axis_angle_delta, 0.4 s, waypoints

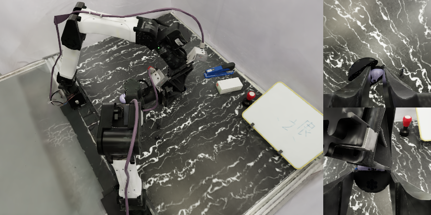R 349 -49 164, 99 -13 3, -13 -99 0, 50. L 369 -63 181, 35 -58 -74, -57 -75 32, 16. Camera 13 -445 831, 30 45 -84, 83 -56 0

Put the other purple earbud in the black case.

right position: 0.0 0.0 0.0; gripper: 0.7
left position: 0.0 0.0 0.0; rotation: -0.21 -0.97 0.11 0.2; gripper: 2.8
